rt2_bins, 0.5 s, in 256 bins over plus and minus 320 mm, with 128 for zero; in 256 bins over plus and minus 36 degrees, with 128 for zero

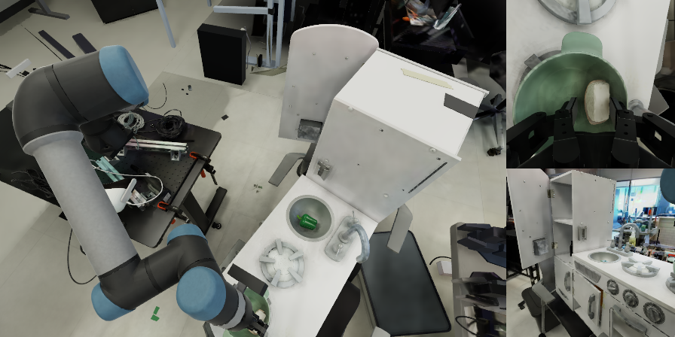R 783 -332 73, 35 -1 -94, 93 -13 34, 39. Camera 782 -325 802, -21 47 -86, 91 41 0

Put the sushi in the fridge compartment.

0 128 128 129 129 128 128 254
